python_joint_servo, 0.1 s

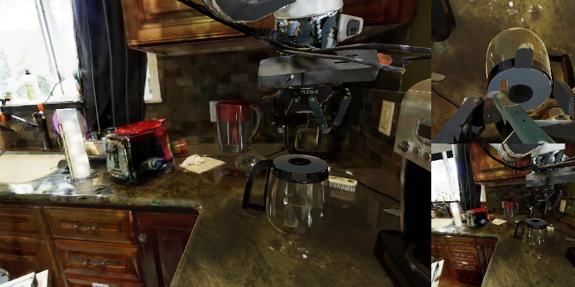R joints 10 1 -28 -113 18 125 -66, -134 -602 248, 18 -25 -95, 78 62 -2, 55. Camera -407 -235 371, 82 -51 -28, -54 -84 -6
arm.servo_j([0.181, 0.018, -0.490, -1.965, 0.316, 2.183, -1.152])
arm.gripper.move(0.055)

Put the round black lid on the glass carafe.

arm.servo_j([0.180, 0.002, -0.491, -1.940, 0.261, 2.121, -1.096])
